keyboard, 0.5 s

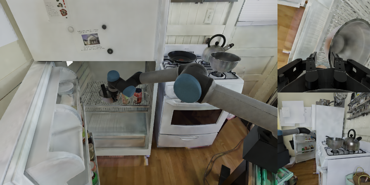R -198 676 840, -15 92 37, -36 -40 84, 36. Camera 553, 0 59 80, 100 0 0

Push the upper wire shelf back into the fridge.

> d33 f47 s43 i19 e12 j6 x33
